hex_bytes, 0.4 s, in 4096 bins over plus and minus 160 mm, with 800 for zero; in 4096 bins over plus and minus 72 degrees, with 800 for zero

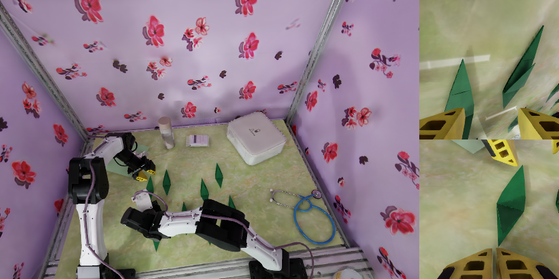R -264 855 353, -36 59 72, 89 -2 46, 0. L -274 857 494, 54 83 -15, 83 -48 30, 41. Camera 902, 0 77 64, 100 0 0

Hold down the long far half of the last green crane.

7AA7F37E37FF7FF7FEFF57F57ED8478027E37F691C
